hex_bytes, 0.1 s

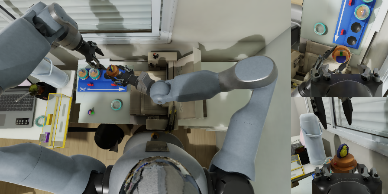R -206 796 320, -82 31 47, 52 9 85, 64. L -222 695 326, 32 95 -1, -23 8 97, 73. Camera 1002, -4 97 22, 100 5 0

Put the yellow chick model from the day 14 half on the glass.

800800800800800800C6A80B7F68138057FA80550F
